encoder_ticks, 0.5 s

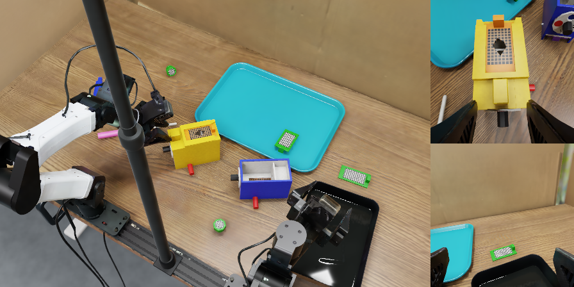R joints 4 1 0 -3 14 7, 243 -279 205, 98 -20 -2, -20 -98 -9, 90. L joints 4 55 32 -34 33 40, 243 174 146, 50 -52 -69, -73 -68 -1, 45. Camera -259 -285 1067, 48 29 -83, 51 -86 -1
2090,2059,2053,2015,2213,2124,90,2098,2674,2412,1667,2426,2503,45

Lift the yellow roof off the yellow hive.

2090,2059,2053,2015,2213,2124,90,2045,2719,2383,1758,2377,2444,44
